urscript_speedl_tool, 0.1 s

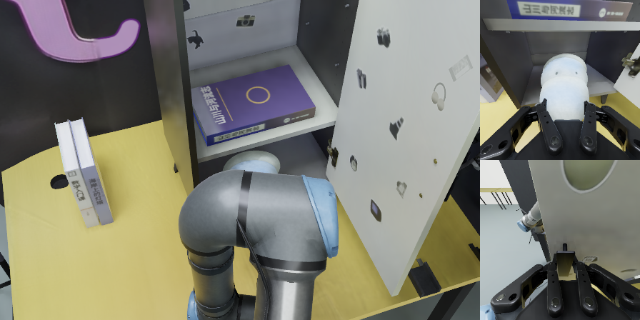R 370 750 608, -77 57 -28, -34 0 94, 33. L 41 1106 763, -15 37 92, 99 0 16, 65. Camera 1307, 0 77 63, 100 0 0

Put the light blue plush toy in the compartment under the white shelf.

speedl(in_tool([0.000, 0.000, 0.000, 0.00, 0.00, 0.00]), a=5) # right
rq_move(255) # right
speedl(in_tool([0.024, -0.007, 0.056, -0.04, 0.03, 0.01]), a=5) # left
rq_move(180) # left
